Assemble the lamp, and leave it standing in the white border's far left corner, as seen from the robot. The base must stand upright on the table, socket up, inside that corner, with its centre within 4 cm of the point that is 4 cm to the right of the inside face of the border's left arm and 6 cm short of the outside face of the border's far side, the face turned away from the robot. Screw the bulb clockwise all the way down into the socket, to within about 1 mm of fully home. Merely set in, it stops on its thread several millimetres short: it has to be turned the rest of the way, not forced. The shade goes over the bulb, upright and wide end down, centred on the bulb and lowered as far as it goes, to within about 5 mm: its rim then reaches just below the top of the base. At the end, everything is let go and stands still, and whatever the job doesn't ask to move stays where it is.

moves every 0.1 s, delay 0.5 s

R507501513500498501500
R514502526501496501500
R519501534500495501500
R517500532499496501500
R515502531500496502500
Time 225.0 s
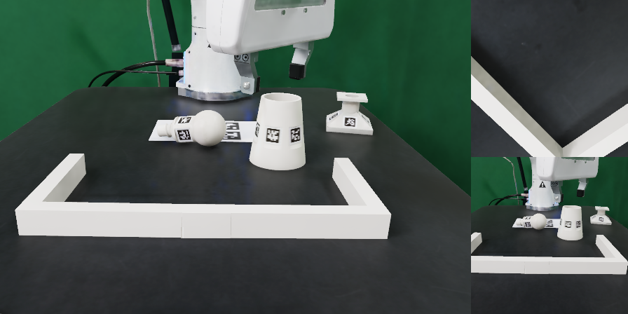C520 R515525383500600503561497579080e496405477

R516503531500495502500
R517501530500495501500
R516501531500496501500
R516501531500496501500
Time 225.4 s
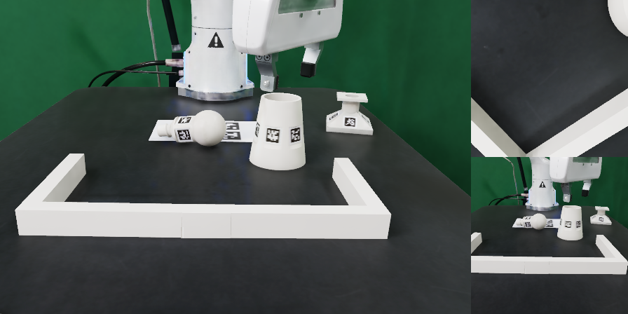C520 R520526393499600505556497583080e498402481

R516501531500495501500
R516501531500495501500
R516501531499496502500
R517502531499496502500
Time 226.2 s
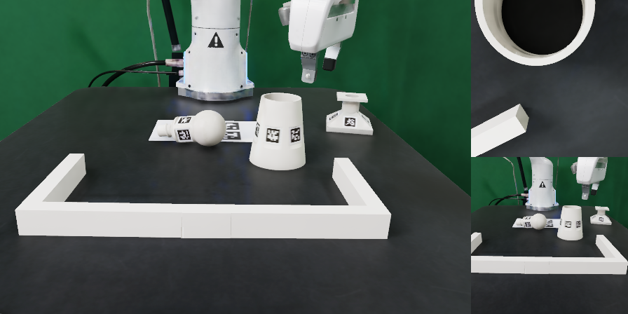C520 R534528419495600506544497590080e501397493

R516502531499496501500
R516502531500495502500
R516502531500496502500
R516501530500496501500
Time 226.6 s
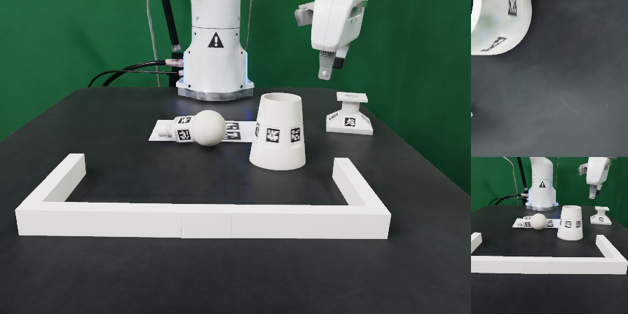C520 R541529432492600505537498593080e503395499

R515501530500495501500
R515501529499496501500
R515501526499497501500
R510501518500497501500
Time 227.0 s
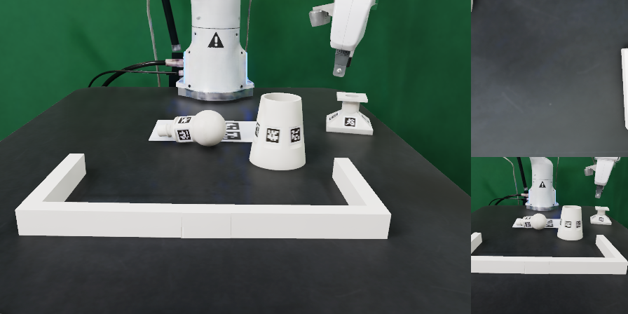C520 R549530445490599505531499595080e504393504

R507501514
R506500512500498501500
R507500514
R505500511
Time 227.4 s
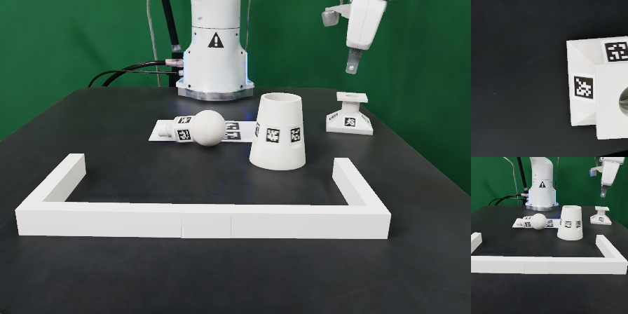C520 R555531458488599504525499597080e506393508

R502500508500499500500
R503500507
R502499504
R502499504499499500500
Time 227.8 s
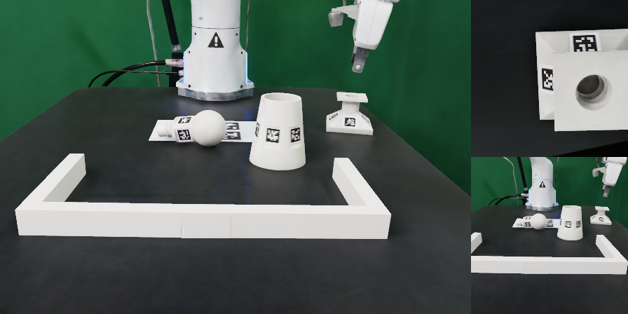C520 R559532464487599504521499598080e507393509

R502500506
R503500508500499501500
R502500505
hold
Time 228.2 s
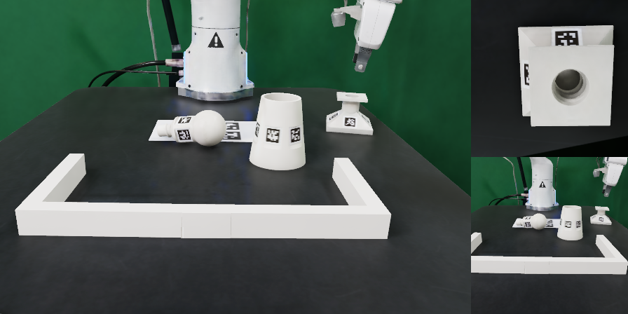C520 R561532467486599504520499598080e507393510

hold
hold
hold
R497512498
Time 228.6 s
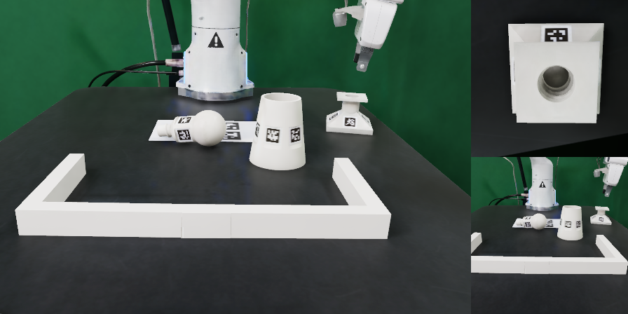C520 R562532469486599503519499598080e507393511

R495522497
R495525496499499499500
R497519497
R499512499
R500512500
R500511499
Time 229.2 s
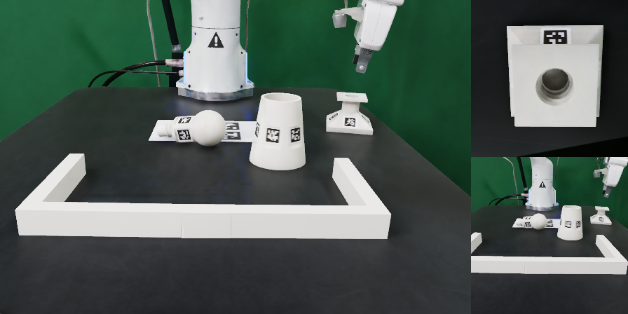C520 R561534469485599504519499598080e508393509

R499509499
R499508500
R499508500
R500506500
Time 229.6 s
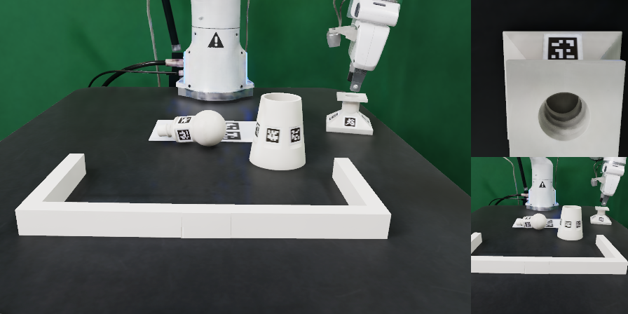C520 R559542469485599503518500598080e511396500

R500504500
R500504500
R500504500
R501503500
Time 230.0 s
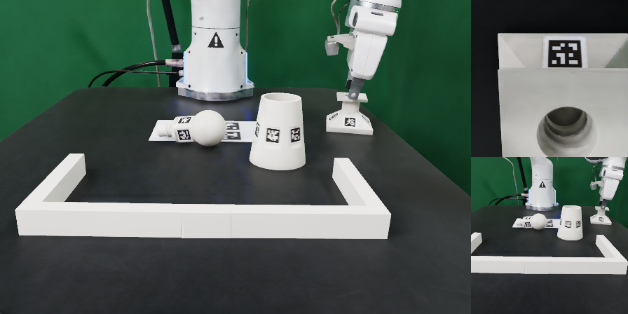C520 R559546469485599503518500598080e513398496

R501500499
hold
hold
hold
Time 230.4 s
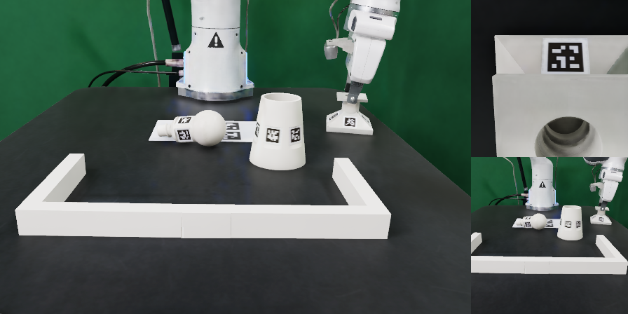C520 R559547469485599503518500598080e514399494

R500500500500500500460
R500500500500500500460
R500500500500500500460
R500500500500500500460
R500500500500500500460
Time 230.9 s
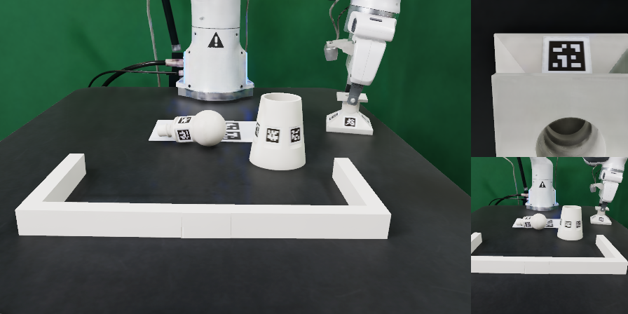C520 R559548469486599503518500598080e514399493

R500500500500500500460
R498488495
R496476489
R491472479500498501490
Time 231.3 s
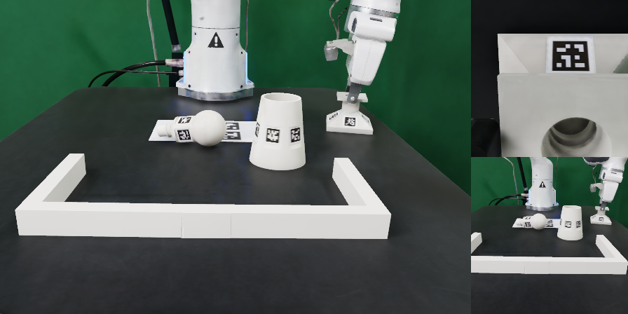C520 R559547469486599502518500598055e514399493

R488479475
R488487472501498500490
R489487470
R489484471500498500490
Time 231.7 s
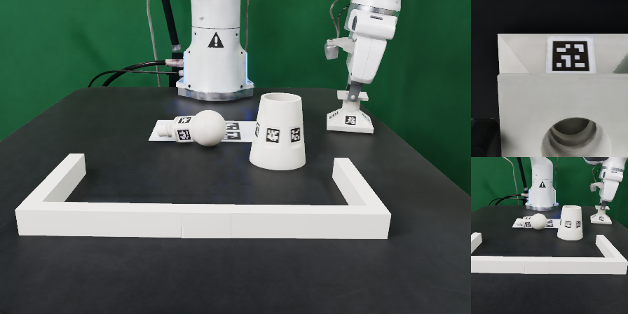C520 R559545467486599502518500598055e513398495

R489484471501497500490
R488485470
R488486470500498500490
R489485470
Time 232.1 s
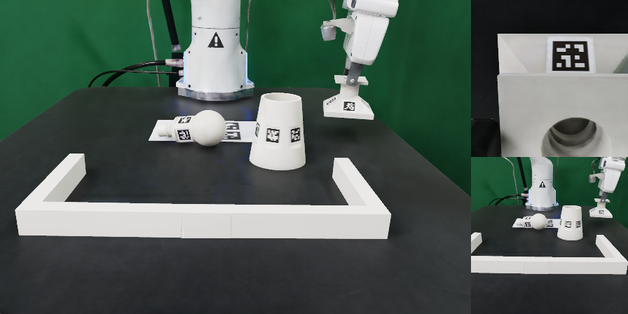C520 R554537456486599502515500599055e507395501

R489485471500498501490
R489485470501498501490
R489486470501498500490
R489487471501498500490
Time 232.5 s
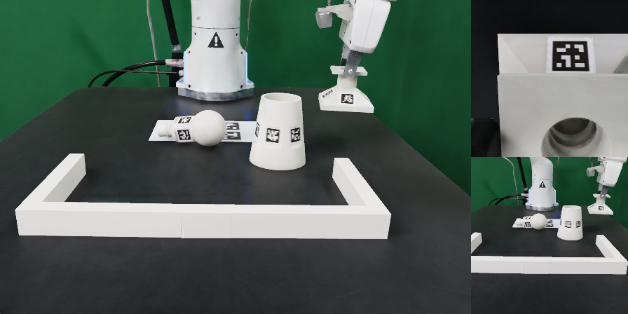C520 R549530443486599502512500599055e505394502

R489488470501498500490
R489488469501498500490
R489490469501498500490
R488493469500497500490
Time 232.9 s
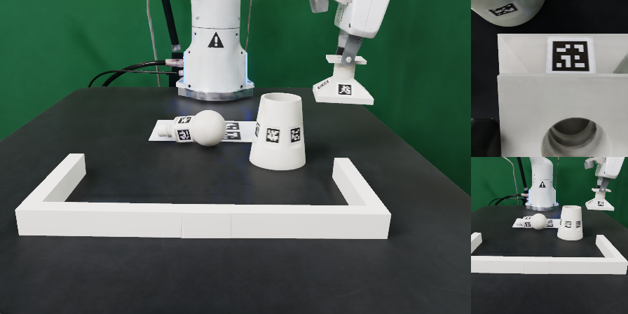C520 R544524430485599501509500600055e503394501

R489495468
R488500467500498500490
R488503466501497500490
R489510468
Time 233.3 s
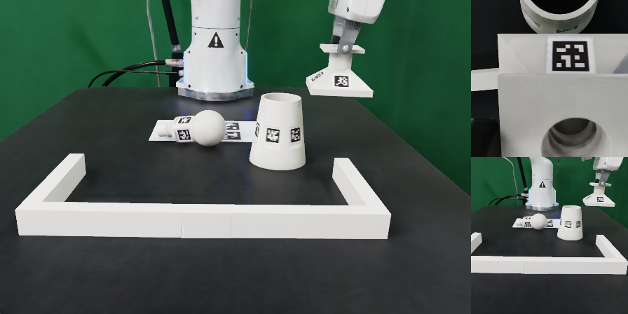C520 R539519418485599501506500600055e501395498

R489515470501498501490
R491521474
R492524476500499500490
R493526478499498500490
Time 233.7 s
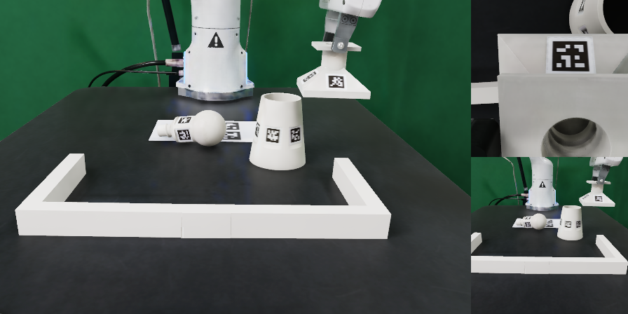C520 R534517404486599500502500600055e501397491

R493527479
R494528479500499500490
R495525480
R497515486
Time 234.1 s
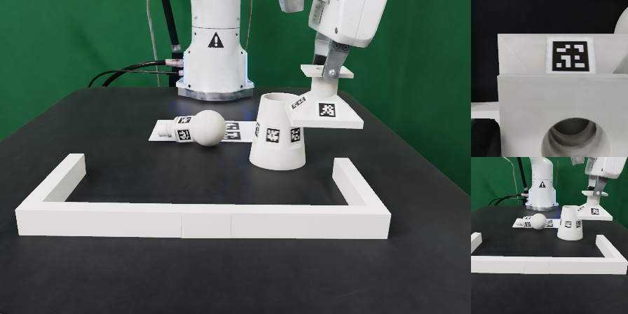C520 R530525393485599501500499600055e501403480

R500512490500499500490
R501511491
R501514490
R501512491
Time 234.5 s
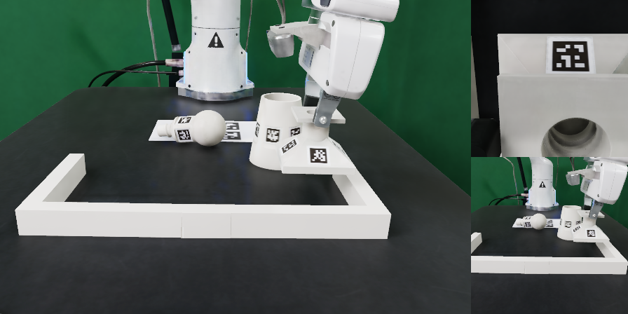C520 R527536384485599500498500600055e501411470

R501507493
R501503496
R502503497
R503504497
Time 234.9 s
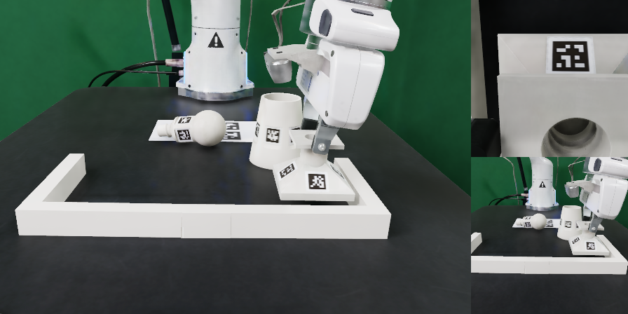C520 R526542380485599500497499600055e501416465

R504506495
R504507495
R503505496
R502502498
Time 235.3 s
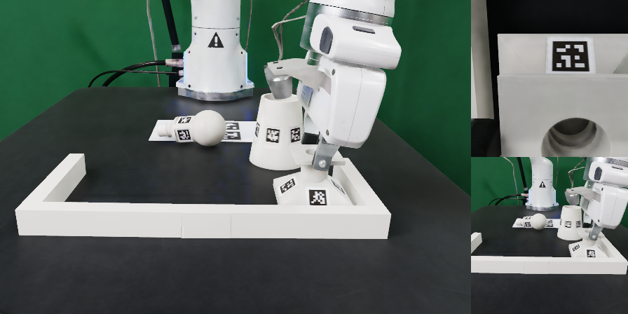C520 R527545378485599500497499600055e502419462

hold
hold
hold
R501501499500499500525
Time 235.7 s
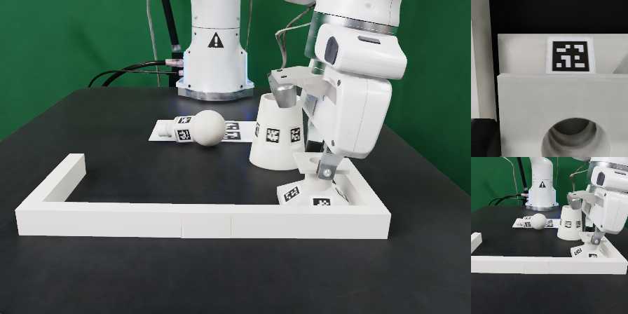C520 R528547377485599500497499600055e502421461

R501501499500499500526
R500501500500500500520
hold
hold
hold
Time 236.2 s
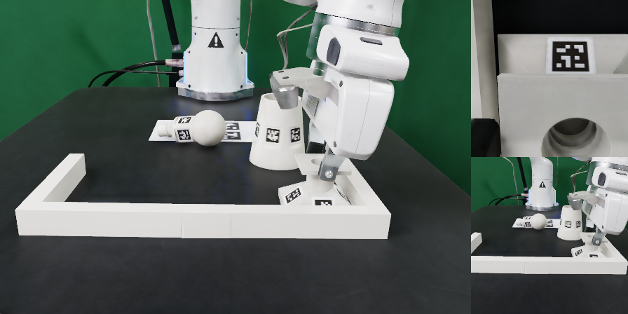C520 R528548377485599500497500600057e503421460

hold
R499485502
R498471503
R492467514500501501500
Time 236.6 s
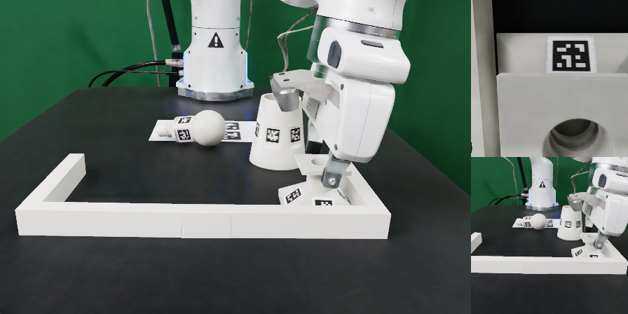C520 R528548376485599500496500600079e503421461

R487476523501501502500
R483488530501501502500
R482489528500501503500
R482490529499502503500
R483491529499502503500
R482494529499501503500
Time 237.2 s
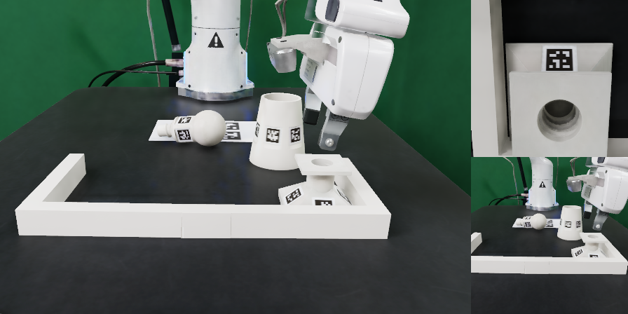C520 R526537379484599500497500600079e501414467

R481494529500501504500
R481497530500501503500
R482497529500502503500
R481500529499502503500
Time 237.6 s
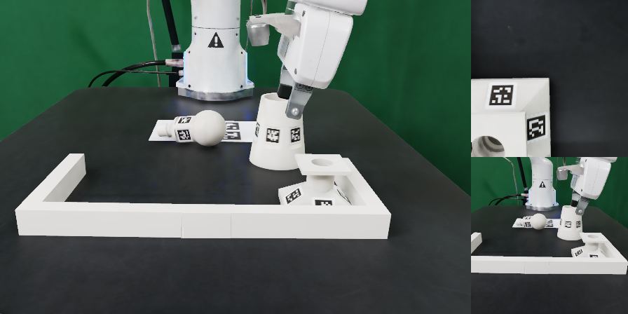C520 R518533392480598501499499600079e499406476

R481501529499501504500
R481504530499501503500
R482505529500502503500
R482507528500502503500
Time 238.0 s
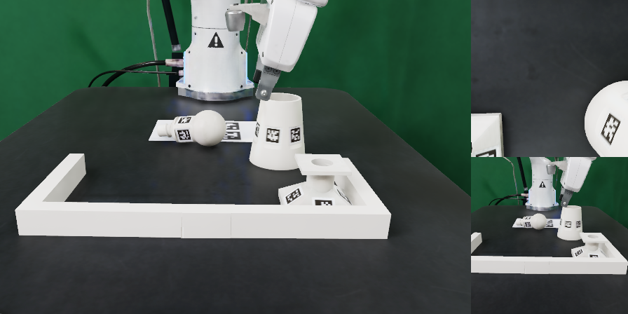C520 R510531404475597501501499600079e497400484

R483507526499501503500
R489505516
R491504513500501501500
R491503511500501502500
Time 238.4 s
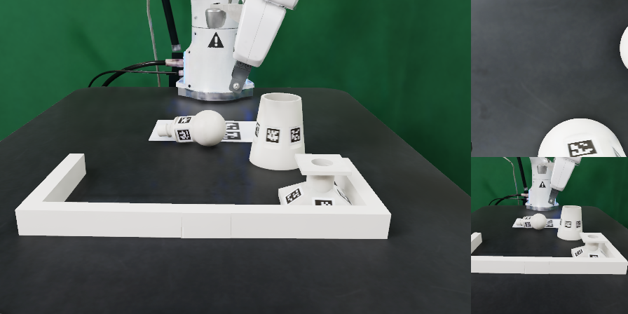C520 R502532417470595502503499600079e496397491

R491504514
R492503512499500501500
R495502507
R496502504500501501500
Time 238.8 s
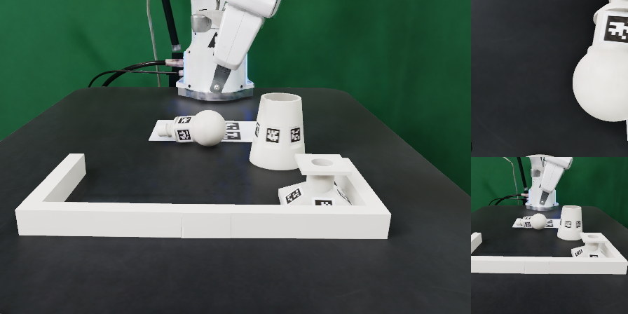C520 R496534426467594502504500600079e494395495

R496501504
R495502506
R496501506
R496501505500500501500
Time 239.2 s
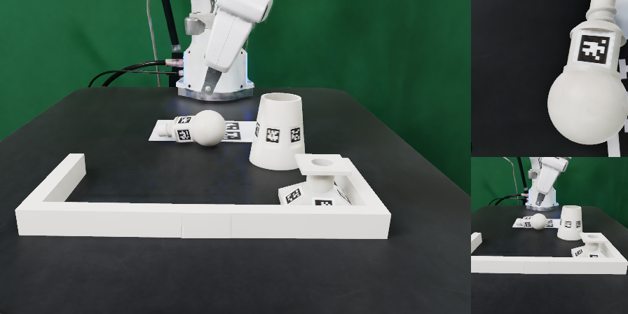C520 R493536431465594502505500600079e493395496

R496501505
R497501503
hold
hold
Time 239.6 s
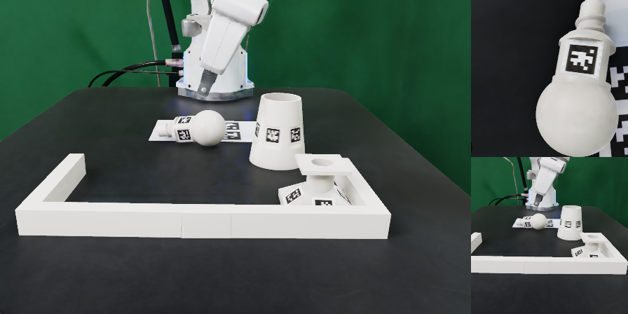C520 R491537433464593503506499600079e493395496

hold
R499500499499509502500
R499501499500517503500
R500501499502519503500
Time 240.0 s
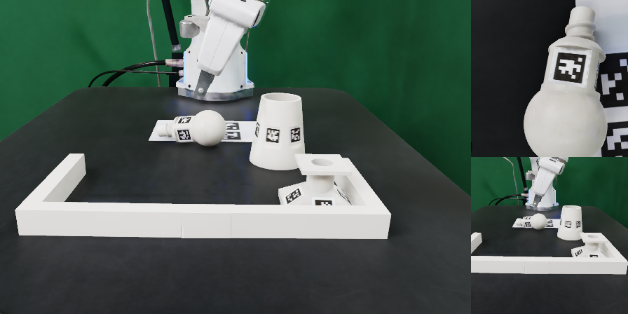C520 R490537435463593503505499600079e493395496

R502501499502519502500
R500501500501519503500
R500501500502519503500
R501502499502519503500
R501501499502519502500
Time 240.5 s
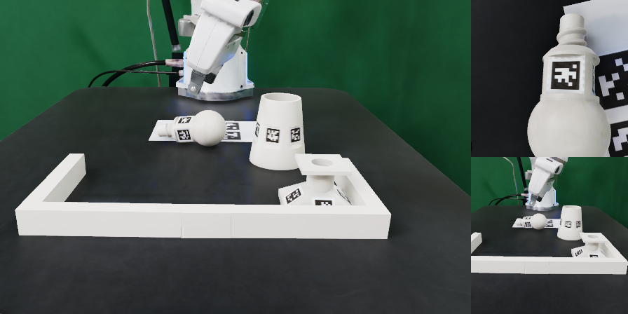C520 R489537435462592508522500598079e493395496

R501501500502519502500
R501501500503519502500
R501501499503519502500
R500501499503519501500
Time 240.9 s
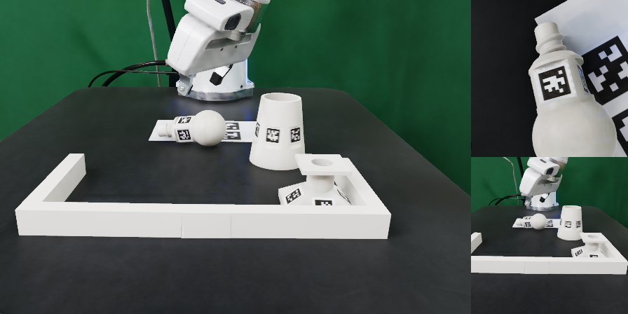C520 R489537435463590521549500587079e494396493

R500501500503519501500
R500501499503519501500
R501501499504519501500
R501500499504519501500
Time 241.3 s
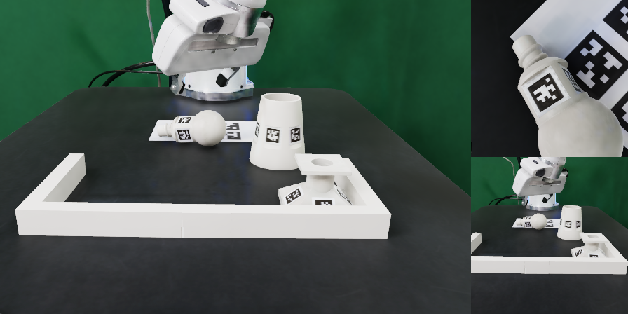C520 R489538435468589533572501569079e494397490

R501500499503519501500
R501501499503519500500
R501501500504519500500
R500501499504519500500
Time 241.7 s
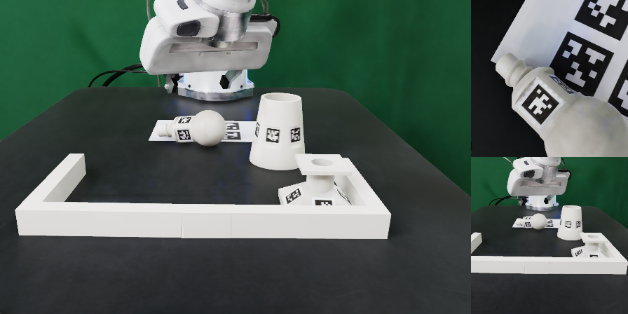C520 R488538435477587545589500545079e494399486

R501501499503519499500
R502501500503519499500
R501501499503519499500
R501501498504519499500
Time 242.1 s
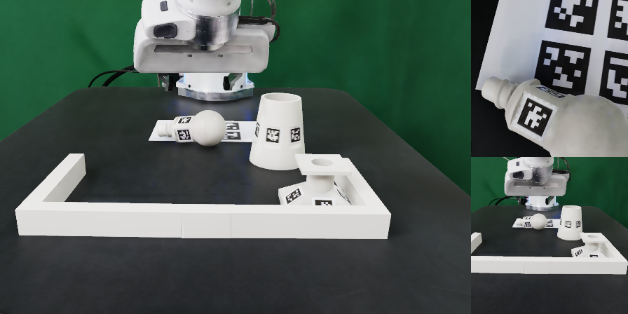C520 R488538436490584553598500518079e492400484

R501502499503519499500
R501503499503519498500
R502504499503519498500
R501505499503519498500
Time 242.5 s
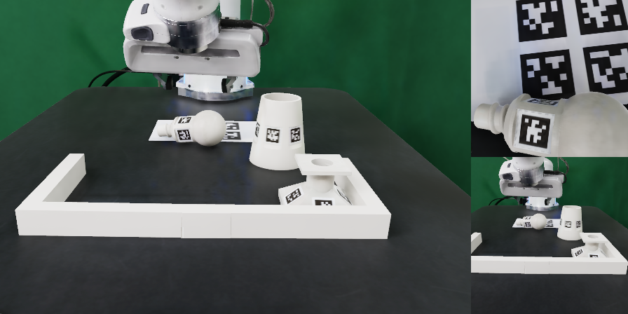C520 R488538436507582557599500488079e490402481

R501506498503519498500
R501506498502519498500
R502506498502519497500
R502506499502519497500
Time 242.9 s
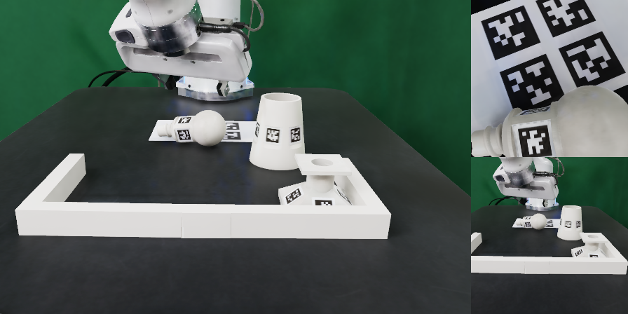C520 R488538435524579556592500460079e488403480

R501506499502519497500
R501506498501519498500
R501506498501519497500
R501506499501519497500
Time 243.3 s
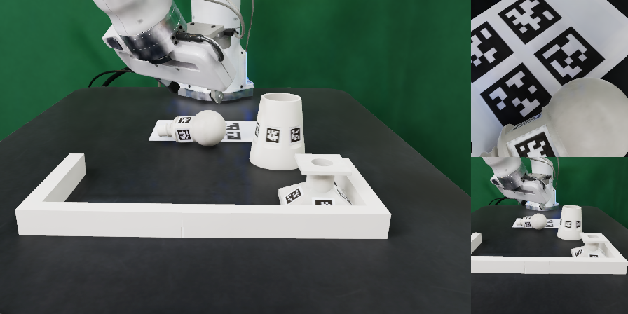C520 R488540435541576549576500435079e485404478

R502509499501519497500
R504512499501519497500
R509516500500513498500
R511517501500506499500
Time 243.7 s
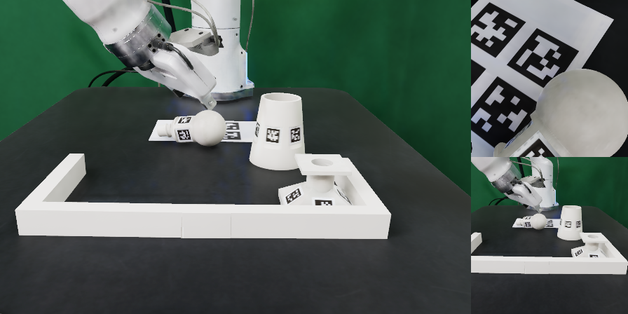C520 R488542434557574537554500416079e482405478

R511515500500503499500
R508511499
R505508499499502500500
R506507499
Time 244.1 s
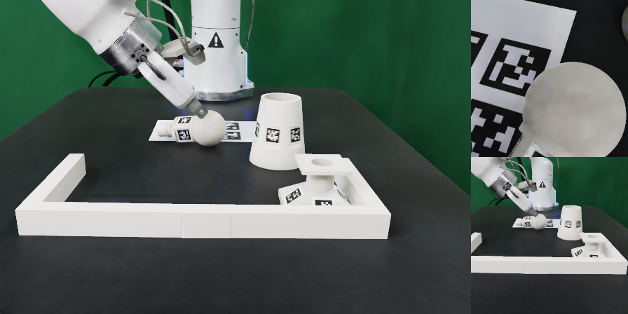C520 R488546434568571521530500404079e480406477

R506507500
R505508501
R505507500
R506507499
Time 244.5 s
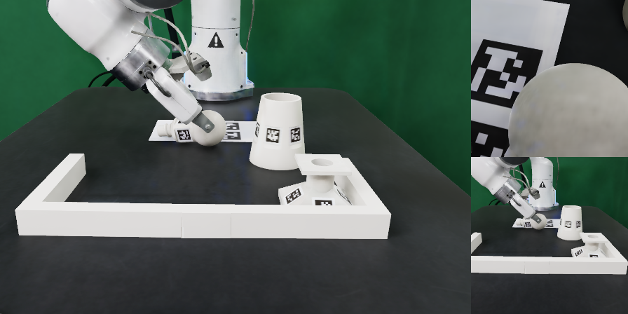C520 R492551435569570518525500403079e480409473

R504505499
R502503499
hold
hold
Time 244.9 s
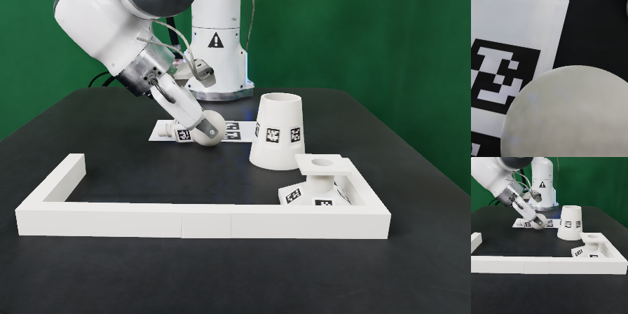C520 R493554436569570517524500403079e480410472

hold
hold
R501501500500500499460
R501500500500500499460
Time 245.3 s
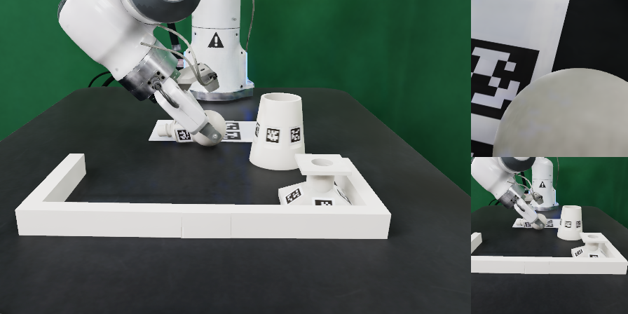C520 R494555436569570517524500403079e480411471

R500500499500500500460
R500500500500500500460
R500500500501500500460
R500500500501500500460
R501485499500498501490
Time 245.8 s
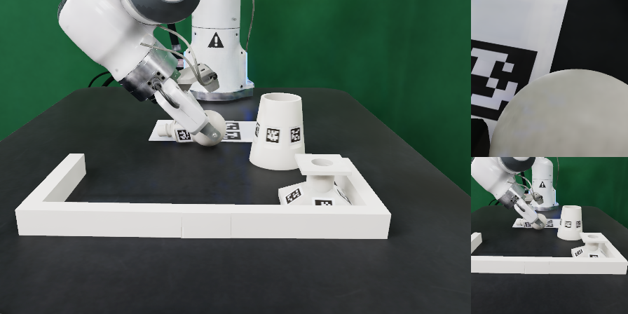C520 R494555436569570517524500403062e480411470

R502471497499497502490
R505461493498492505490
R506464491498487508490
R508472489498484510490
